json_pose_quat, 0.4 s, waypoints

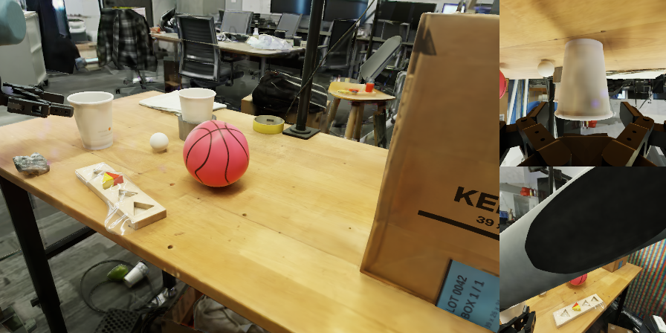R 464 303 97, 90 -32 -30, 33 94 -1, 85. Camera 115 -371 312, 76 48 -44, 56 -83 6
{"arm": {"position": [0.464, 0.303, 0.097], "rotation": [0.582, 0.133, 0.796, -0.105], "gripper": 0.085}}

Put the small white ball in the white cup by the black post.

{"arm": {"position": [0.498, 0.252, 0.161], "rotation": [0.347, 0.077, 0.934, -0.033], "gripper": 0.044}}
